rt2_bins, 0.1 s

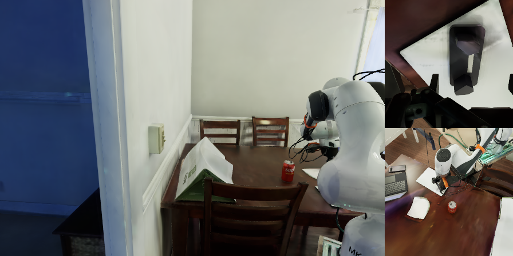R 715 71 114, -2 -24 -97, 100 -6 -1, 88. Camera -563 112 611, 80 55 -23, 57 -82 2

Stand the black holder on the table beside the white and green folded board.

0 128 126 120 128 128 128 0
